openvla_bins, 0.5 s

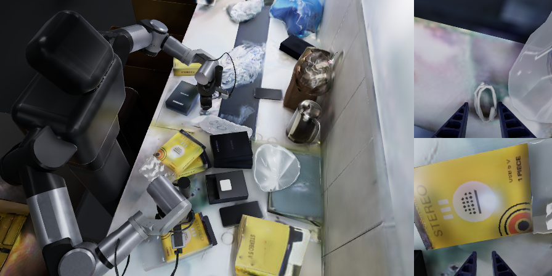R -108 305 1021, 0 55 84, -99 13 -9, 17. L -12 -141 1463, 0 55 83, 6 83 -55, 34. Camera 1159, 0 -55 -84

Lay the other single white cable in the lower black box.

128 128 128 128 128 128 45 128 128 128 128 127 127 40
